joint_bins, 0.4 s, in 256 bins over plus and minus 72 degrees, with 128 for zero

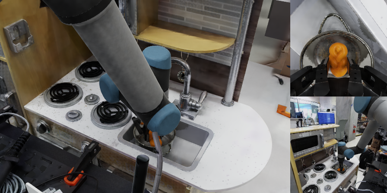R joints -203 -33 98 -155 -90 -253, 622 -122 -17, -1 1 -100, -76 65 1, 35. Camera 21 -460 701, 66 40 -63, 52 -85 0

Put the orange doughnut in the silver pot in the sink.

128 129 127 128 128 129 0
